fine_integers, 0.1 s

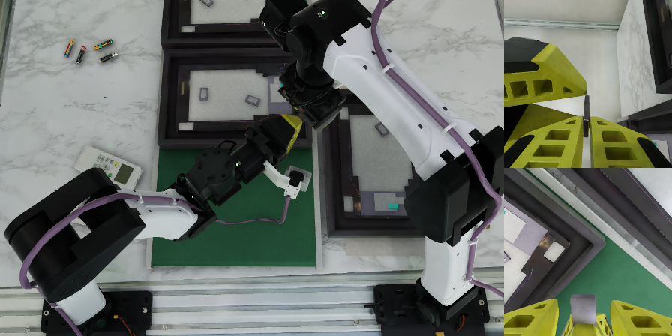R 317 -85 161, -1 0 -100, -78 -63 1, 35. L 302 -67 151, 63 -77 -3, -5 0 -100, 3. Camera -1 -2 856, 30 2 -95, -2 -100 -3
31707,-8535,16052,28268,-13572,-98,3484,30234,-6693,15077,-7007,18526,-18276,316

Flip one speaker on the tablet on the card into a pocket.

31719,-8527,16052,28255,-13567,-110,3590,30141,-6707,15085,-6512,18565,-17914,0
